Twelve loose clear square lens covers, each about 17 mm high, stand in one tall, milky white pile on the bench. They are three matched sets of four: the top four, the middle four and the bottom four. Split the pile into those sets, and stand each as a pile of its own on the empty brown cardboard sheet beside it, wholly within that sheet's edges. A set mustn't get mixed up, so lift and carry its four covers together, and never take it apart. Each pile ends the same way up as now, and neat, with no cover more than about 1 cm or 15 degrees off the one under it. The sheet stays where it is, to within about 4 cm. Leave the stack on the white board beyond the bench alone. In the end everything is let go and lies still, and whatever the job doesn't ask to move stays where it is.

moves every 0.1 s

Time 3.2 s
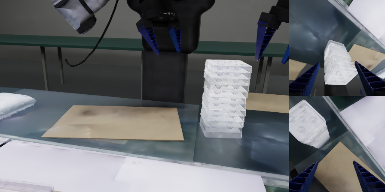C518 R517522419532585458425495434086e443493452 L570522386479597512409485461085e621471425

R527499510504491503500 L500500511514492501500
R521499507503493501500 L500500508509495501500
R518500506502494501495e507483485 L500500506508495501495e502488498
R522500509503493502495e509478482 L500499509511493501495e502486497
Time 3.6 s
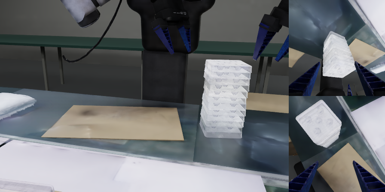C518 R526522423535587466433498426083e448487445 L569521390475593526413490451082e620469423

R520499506502494502500 L502500507510493500500
R517499506502495501500 L500500506508495500500
R513500506502496501500e506482488 L499500505507496500500
R511500504501497501500e502477488 L499500505505497501500e502488499
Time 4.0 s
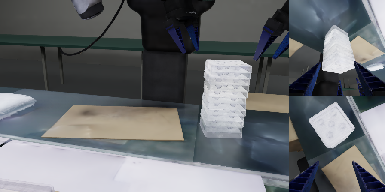C518 R533521425536589471438499421081e452481440 L569521392472590534417496444081e620467422

R507500501500497502500 L500500504504497501500e505484500
R507500502501497501500 L503500502503498499500
R506499502e500482493 L500500502503499500500
R505499502501499500500e498477491 L500500502503498500500
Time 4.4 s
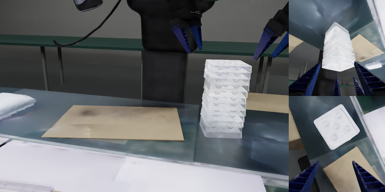C518 R536521426536589473441500420081e453476438 L570521393471588537419498442081e620464422

R503500500 L500500502503498500500e502487499
R504501501500498501500 L499500503e502484499
R505500502e502485495 L502501501502499499500
R503500501e500486496
